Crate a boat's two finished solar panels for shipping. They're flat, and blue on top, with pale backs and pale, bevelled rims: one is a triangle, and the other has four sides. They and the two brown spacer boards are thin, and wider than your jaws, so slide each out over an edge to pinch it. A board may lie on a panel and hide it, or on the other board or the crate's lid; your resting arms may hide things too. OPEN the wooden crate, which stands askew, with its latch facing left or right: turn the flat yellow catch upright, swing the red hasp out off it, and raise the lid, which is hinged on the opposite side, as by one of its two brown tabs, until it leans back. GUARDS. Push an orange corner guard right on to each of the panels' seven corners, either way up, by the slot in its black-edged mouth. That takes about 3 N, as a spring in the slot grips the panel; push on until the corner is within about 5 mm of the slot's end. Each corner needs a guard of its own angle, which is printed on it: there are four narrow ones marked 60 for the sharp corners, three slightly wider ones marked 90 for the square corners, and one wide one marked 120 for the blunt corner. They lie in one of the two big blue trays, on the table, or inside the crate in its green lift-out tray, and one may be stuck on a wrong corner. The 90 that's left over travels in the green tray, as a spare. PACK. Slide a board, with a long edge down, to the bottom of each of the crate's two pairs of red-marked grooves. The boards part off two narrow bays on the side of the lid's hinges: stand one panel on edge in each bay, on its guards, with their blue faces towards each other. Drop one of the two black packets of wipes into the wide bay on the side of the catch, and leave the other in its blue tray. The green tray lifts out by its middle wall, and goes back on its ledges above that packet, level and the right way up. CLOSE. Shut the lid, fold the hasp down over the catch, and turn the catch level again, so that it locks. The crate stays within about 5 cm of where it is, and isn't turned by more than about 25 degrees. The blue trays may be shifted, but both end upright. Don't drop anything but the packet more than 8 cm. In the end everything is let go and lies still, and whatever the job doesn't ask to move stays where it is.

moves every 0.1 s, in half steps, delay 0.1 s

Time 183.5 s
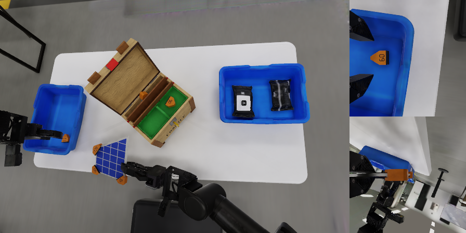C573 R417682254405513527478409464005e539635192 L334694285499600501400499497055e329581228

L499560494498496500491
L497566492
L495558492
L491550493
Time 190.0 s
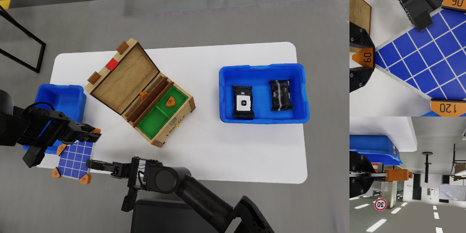C573 R387671256401507515492400495005e518639206 L395670283511599508424503565032e337570240

L496504496
L496504496
L496504498
L496504498
L498502496
L498502498
L498502498
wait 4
L498502498498500502514
L498502498498500502508
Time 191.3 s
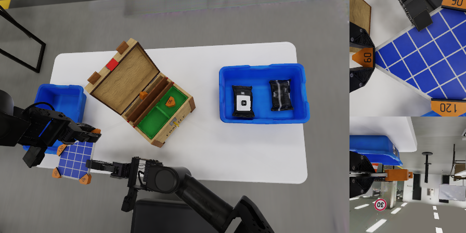C573 R387671256401507515492400495005e518639206 L395671283511599508424503565032e337570240

L498500498500500500506
hold
hold
hold
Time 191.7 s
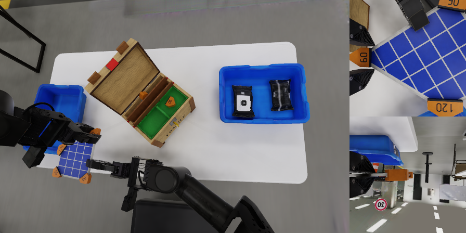C573 R387671256402507516492400495005e518639206 L394671283510599507424503565039e337570240

L509476511
L516454521
L511434513501486492500
R499502494 L504428498503472486500
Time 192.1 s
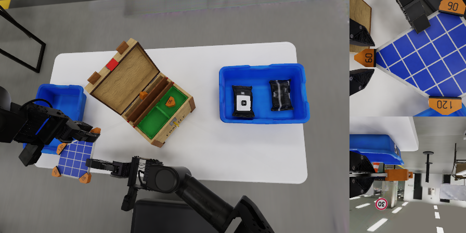C573 R387670257402507516492400495005e519639206 L395666283510599506423504563039e337568239

R524498500 L488444481504460480500
R547494508498502500496 L487460469504454476500
R574478521499500494496 L480468460500450474500
R586462522499496490496 L484466459502452474500
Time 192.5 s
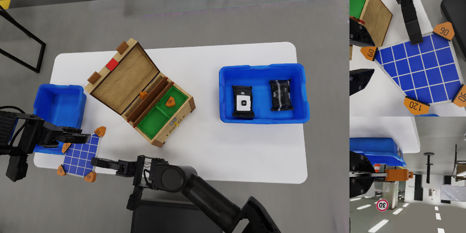C573 R394670258402509516491401496005e524637206 L392656278521597512409515538039e326568224

R590438534498490480496 L482466461502450474500
R586422536497484470496 L484466459502450474500
R568414538499482470496 L485470465502458478500
R552424535499484472496 L489474471502466482500
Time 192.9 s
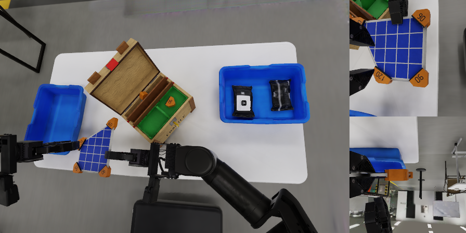C573 R412659264404526507474404499005e537628212 L388650270532592522405532505039e316574200

R539434529497484470496 L490474477502466484500
R537436533495486468496 L488474475500466482500
R535440535495488468496 L488474475502466482500
R531444533495488468496 L488474477502466484500
